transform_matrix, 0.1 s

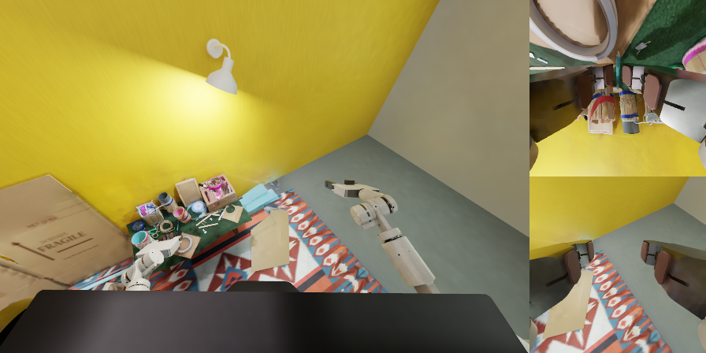R 714 -425 268, 73 -1 -69, -3 -100 -1, 101. L 499 536 30, 67 12 -73, -18 98 0, 25. Base. Camera 64 2 1098, 64 0 -77, 1 -100 1
right matrix: 0.686 -0.029 0.727 0.714 -0.030 -0.999 -0.011 -0.425 0.727 -0.014 -0.686 0.268; gripper: 0.101
left matrix: -0.717 -0.179 0.674 0.499 -0.134 0.984 0.119 0.536 -0.684 -0.005 -0.729 0.030; gripper: 0.025
base: 0.000 0.000 0.000

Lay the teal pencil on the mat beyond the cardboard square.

left gripper: 0.033
